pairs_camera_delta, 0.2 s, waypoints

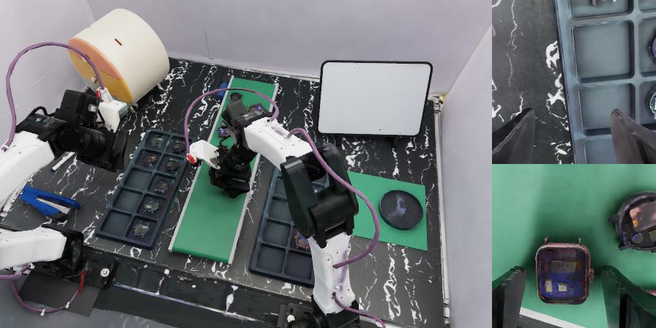R -43 51 971, -49 54 68, -13 -82 56, 56. L -332 -7 929, 16 7 98, 94 28 -18, 53. Camera 888, 0 -55 -83

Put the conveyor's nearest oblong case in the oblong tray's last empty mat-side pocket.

R: position x=+0 y=+0 z=+0 rotation rx=-0.1 ry=+0.1 rz=+0.1 grip=+1 | L: rotation rx=+0.1 ry=+0.0 rz=+0.0 grip=+1
